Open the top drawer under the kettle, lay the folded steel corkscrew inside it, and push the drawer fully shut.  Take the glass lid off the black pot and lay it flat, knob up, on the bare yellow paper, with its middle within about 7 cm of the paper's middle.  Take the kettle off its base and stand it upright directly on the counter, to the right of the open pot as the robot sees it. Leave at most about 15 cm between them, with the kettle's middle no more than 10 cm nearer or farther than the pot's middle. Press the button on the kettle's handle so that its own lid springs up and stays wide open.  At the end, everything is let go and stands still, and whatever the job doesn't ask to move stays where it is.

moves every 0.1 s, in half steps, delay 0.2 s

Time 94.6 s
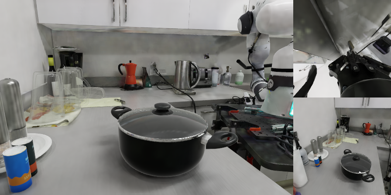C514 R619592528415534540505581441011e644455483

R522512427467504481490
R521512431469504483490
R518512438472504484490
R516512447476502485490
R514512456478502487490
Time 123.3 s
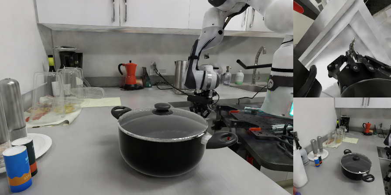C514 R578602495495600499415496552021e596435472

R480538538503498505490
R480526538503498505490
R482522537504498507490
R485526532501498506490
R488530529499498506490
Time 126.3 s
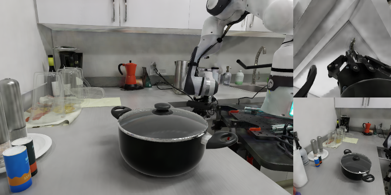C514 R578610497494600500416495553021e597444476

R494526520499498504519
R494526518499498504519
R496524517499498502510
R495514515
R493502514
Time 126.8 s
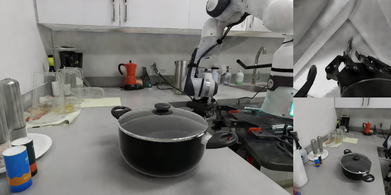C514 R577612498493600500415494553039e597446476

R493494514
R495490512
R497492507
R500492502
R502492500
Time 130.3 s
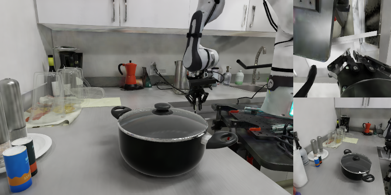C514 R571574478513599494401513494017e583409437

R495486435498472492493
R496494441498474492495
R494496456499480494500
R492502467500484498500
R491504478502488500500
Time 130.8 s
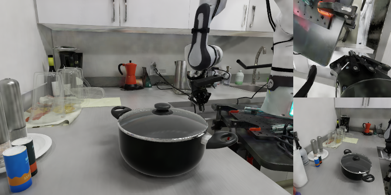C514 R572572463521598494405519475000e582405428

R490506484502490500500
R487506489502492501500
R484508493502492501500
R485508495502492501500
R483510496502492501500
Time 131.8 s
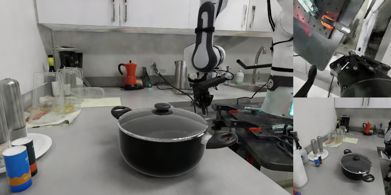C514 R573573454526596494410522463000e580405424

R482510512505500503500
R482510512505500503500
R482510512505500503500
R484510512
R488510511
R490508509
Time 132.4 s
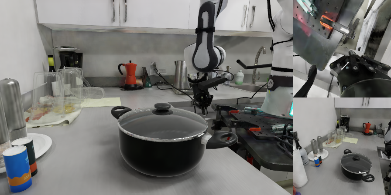C514 R572573453525597495410521463000e579405423

R494506508
R495504505
hold
hold
hold
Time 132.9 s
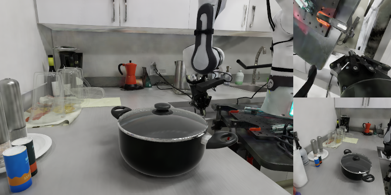C514 R571575455525597496410522463000e578407424

hold
hold
hold
hold
hold
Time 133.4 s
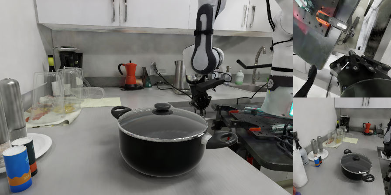C514 R571575455525597496409522464000e577407424

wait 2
R501526498497492497500
R501554498494484493500
R503580497491476490500
R505600503491472488500
R506584507494480491500
R504560509497486495500
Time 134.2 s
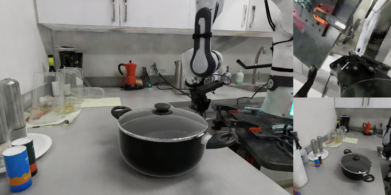C514 R571580453527596495413523457000e574411426

R500534525500492498500
R493516539
R490508560506494501500
R491504576510494500500
R495506592518492498500
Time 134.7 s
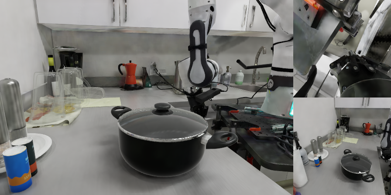C514 R570588456530595495416524452000e567419430

R494506606526490498500
R494506612531490499500
R494508621535488500500
R493508625537490500500
R494508614534490498500
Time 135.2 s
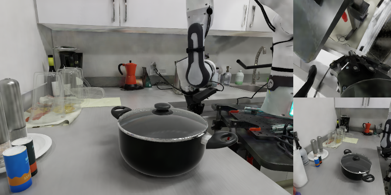C514 R569588468529595505417528451000e565422428

R493506617534490498500
R490504622537490500500
R490504613535490500500
R491504619537490500500
R491506626539490499500
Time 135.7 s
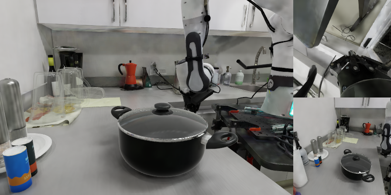C514 R567589484528593523419536453000e558430423

R492504613534492498500
R493516609537496500500
R494528604537500501500
R494538598540504503500
R494544596542506504500
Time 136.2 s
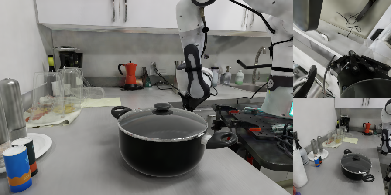C514 R567591499526588539421543457000e552441420

R492544594542506504500
R489540591540504505500
R486528579534500504500
R481516574532496505500
R477506569530494505500
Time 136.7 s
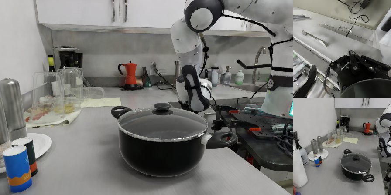C514 R568599510528581552417547470000e546460415

R477496559524494505500
R476492555522492507500
R475488551522492507500
R474488547522492507500
R474488545522492505500
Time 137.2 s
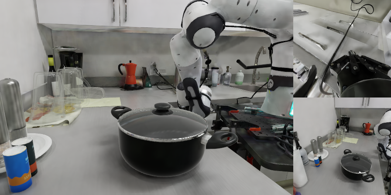C514 R567603516525576560416548475000e546473411

R474488545522492505500
R474488545522492507500
R475486541518492506500
R476484537515492505500
R479484532513494503500
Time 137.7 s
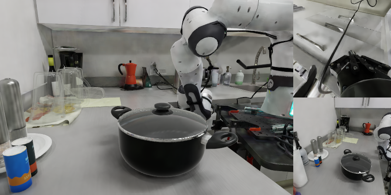C514 R566604520522573565415547477000e546479410

R480482527511496502500
R479480525511496502500
R481480523511496502500
R480482521511494502500
R486484518508494500500
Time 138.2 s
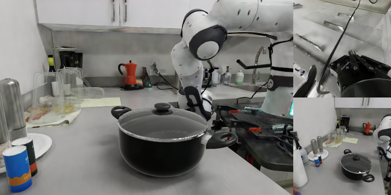C514 R565604522521571567414546477000e546481409

R491490512
R497494507
hold
hold
hold
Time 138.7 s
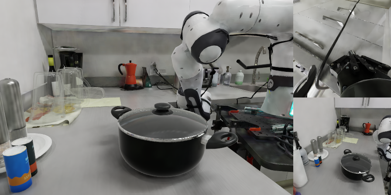C514 R563602524519568570414547477000e547484407

R510494483490502494500
R517490467481506490500
R520478446470508487500
R524466427459510483500
R518450411451510485500
R510438403448508488500
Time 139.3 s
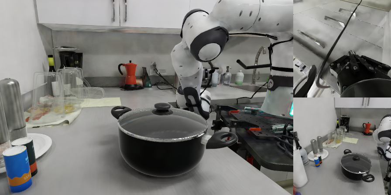C514 R564601523521570568417550475000e546479408

R497412400447502492514
R489392400446496498506
R481374402447492502511
R479360404448488506500
R476352407451486510519
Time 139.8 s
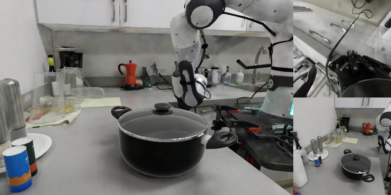C514 R562588516527581553421549465010e548453414

R476350407453484511513
R475350403456484513526
R474352399456482514518
R474354397458482514534
R473354395460480514526
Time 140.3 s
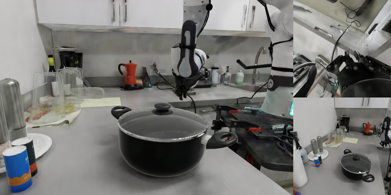C514 R556563509519591537422537449032e565419419

R474368399464482513529
R477382405466482512520
R490422422474486510511
R502456440481490507500
R512482454488492503500
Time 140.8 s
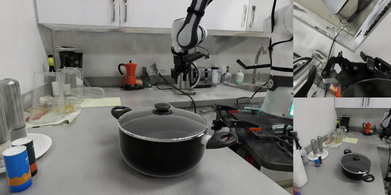C514 R548539500510597522425521437074e590397418

R514496462494494499500
R511498469495494497500
R508498471495496497500
R505494476
R503494485
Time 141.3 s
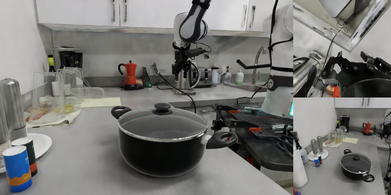C514 R549536495507598517427517434075e598394418

R502494491
R501496498
hold
hold
hold
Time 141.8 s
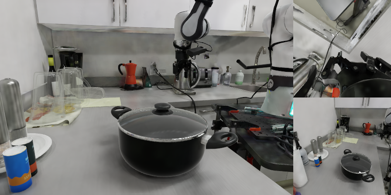C514 R549535493507599515427515433075e602393419

R500504502
R500504502
R500504502
R499502502
R499502502
R499502502
R488504493500496500500e493502497
R459506465500486502500e494500493
R417506417499472506500e492500485
R373506362499456513500e494498477
R343502305498444519500e498496467
R334494249497432521500e508492463
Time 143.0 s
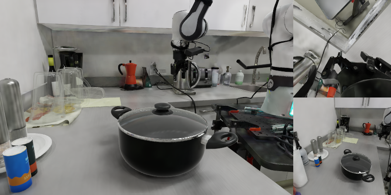C514 R542535486505599515433515427075e601393417

R387492311496450517500e514492474
R402482285494446520500e523490474
R413470255493436524500e530488472
R440472309494450520500e532488480
R455466268492442520500e537488475
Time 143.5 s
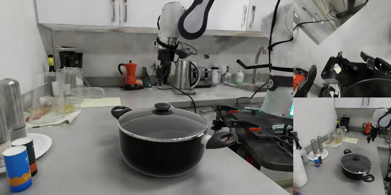C514 R515536445490599513463508407075e599392410

R475460245493436522500e541486474
R495454211491428525500e546486469
R510464288494448518500e539488481
R528466306493452516500e539490484
R535466336493456516500e538490487
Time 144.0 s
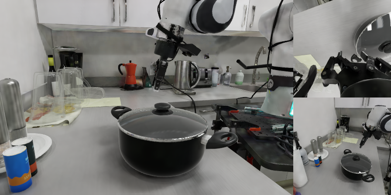C514 R506531395475597502503503400075e603391403

R540466347493458514500e536492487
R537472386495468512500e533492490
R522480445496482507500e524494498
R508486492497494505500
R501490512
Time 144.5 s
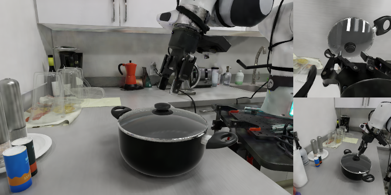C514 R512527362469595491529501404075e607390399

R501490512
R502492508
R503492505
R505492505
R505494503
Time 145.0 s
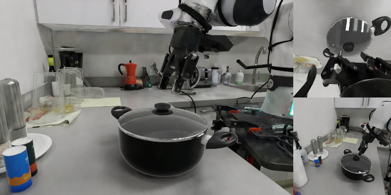C514 R512526362468594490530500405075e608390399

R502496501
hold
hold
hold
hold
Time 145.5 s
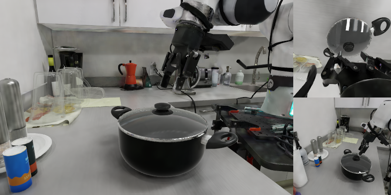C514 R513525363468594489531500405075e609389400

R491522498
R485538497
R485542497
R483550496
R478548495
R476544493
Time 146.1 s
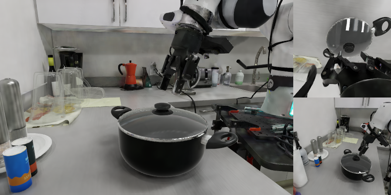C514 R512527363467594489531500405075e607390399

R472540494
R474530494
R476528493
R477528491
R477530489
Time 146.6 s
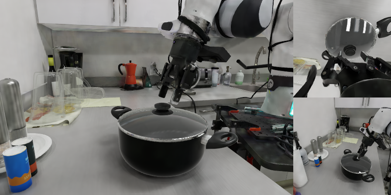C514 R511533363467594489531499405075e601392397

R477532489
R479528491
R482522492
R482518492
R484514493
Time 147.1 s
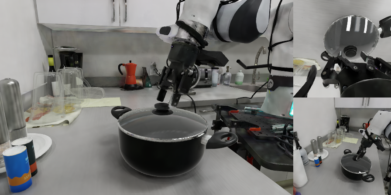C514 R510535362467594489531499405075e598393396

R484512493
R486512493502502501460
R488512495502502500460
R492510494502500500460
R495506497500500500460
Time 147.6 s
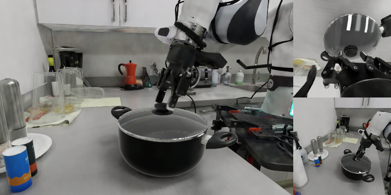C514 R509536362467594489531500405067e596394395

R496502501500500500460
R500502500500500500460
R502500501500500500460
R502500501500500500460
R502500500
